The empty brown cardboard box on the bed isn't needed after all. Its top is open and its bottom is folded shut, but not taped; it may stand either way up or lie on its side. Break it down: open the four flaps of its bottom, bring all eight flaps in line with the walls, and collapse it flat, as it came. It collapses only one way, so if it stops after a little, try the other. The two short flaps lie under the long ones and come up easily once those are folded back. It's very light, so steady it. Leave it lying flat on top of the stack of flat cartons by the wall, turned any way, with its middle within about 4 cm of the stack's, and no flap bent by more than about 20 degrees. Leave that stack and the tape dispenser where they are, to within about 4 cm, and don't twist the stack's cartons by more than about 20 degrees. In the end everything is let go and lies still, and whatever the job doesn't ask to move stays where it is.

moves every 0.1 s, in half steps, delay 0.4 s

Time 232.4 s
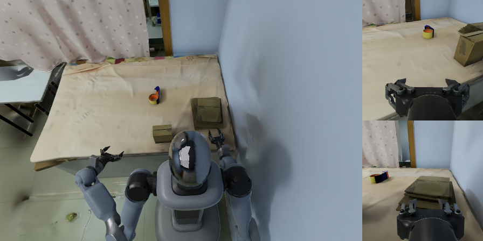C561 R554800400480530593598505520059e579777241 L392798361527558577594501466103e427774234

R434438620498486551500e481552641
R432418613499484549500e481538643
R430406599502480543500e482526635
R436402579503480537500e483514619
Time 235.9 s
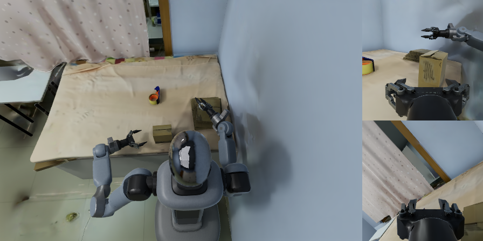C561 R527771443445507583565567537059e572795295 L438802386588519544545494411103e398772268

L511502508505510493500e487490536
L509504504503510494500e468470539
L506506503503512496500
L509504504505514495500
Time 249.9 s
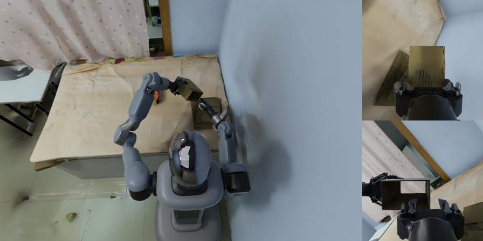C561 R527771443445507583565567537058e572795295 L507757452566566535553426542079e421748355

L509498485
L507498487
L506500489
L506500489
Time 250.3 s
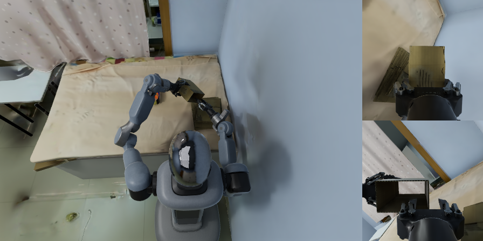C561 R527771443445507583565567537058e572795295 L510756448566566535552426541079e421750354

L506500489
L504500491
L501500494
hold
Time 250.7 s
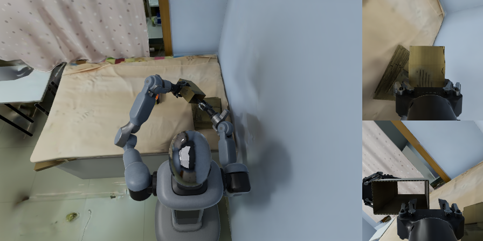C561 R527771443445507583565567537058e572795295 L511756446567566535552425541079e421751353

hold
hold
R500500500500500500460
R500500500500500500460
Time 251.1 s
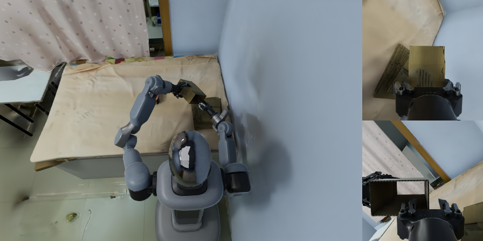C561 R527771443445507583565567537058e572795295 L512755445567566535552425541079e421752353

R500500500500500500460
R500500500500500500471
R500500500500500500484
hold
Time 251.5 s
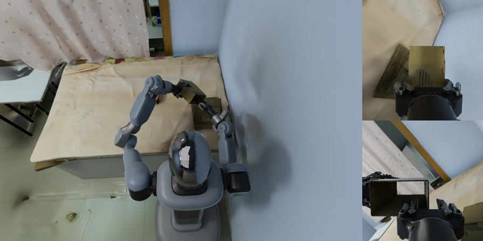C561 R527771443445507583565567537038e572795295 L512755445567566535552425541079e421752353

hold
hold
hold
hold
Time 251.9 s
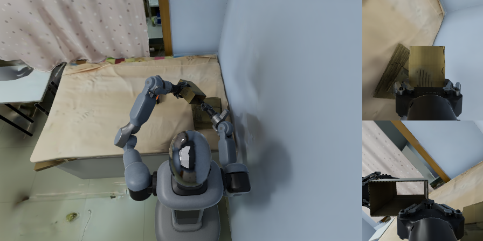C561 R527771444445508583565567536003e572795295 L512755445567566535552425541079e421752352

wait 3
L494504497503500494514
L489506494509500487507
L484512487514498478500
L481512482520498471494
L480522478520498469492
L481524480520498469494e497578410
